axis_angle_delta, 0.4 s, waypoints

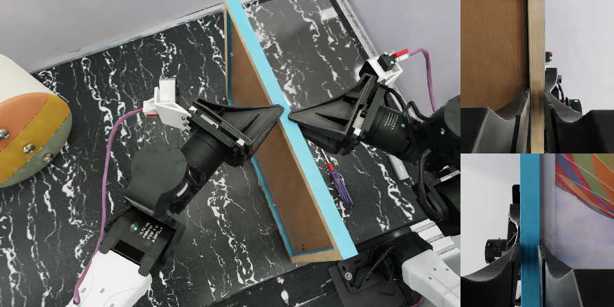R 278 -154 335, 75 66 -6, -5 -4 -100, 20. L 299 -115 337, 53 -85 -5, 4 -3 100, 15. Camera 142 2 757, 27 -10 -96, -35 -94 0

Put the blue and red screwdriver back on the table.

right position: -0.1 -0.6 -1.1; rotation: -0.37 -0.69 -0.62 1.9; gripper: 0.0
left position: 0.1 -0.6 -0.7; rotation: -0.37 -0.83 0.42 2.2; gripper: 0.0
